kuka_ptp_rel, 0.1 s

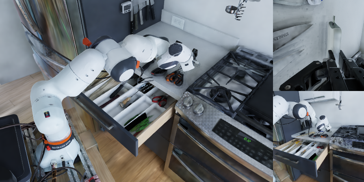R joints -4 53 18 -77 24 179 48, 898 107 48, 73 24 -64, 61 18 77, 13. Camera 33 -660 873, 35 61 -71, 87 -50 0

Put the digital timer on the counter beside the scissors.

PTP_REL {A1 -0.08, A2 -0.02, A3 0.11, A4 0.00, A5 -0.02, A6 -0.11, A7 -0.07}
GRIP(0.0)
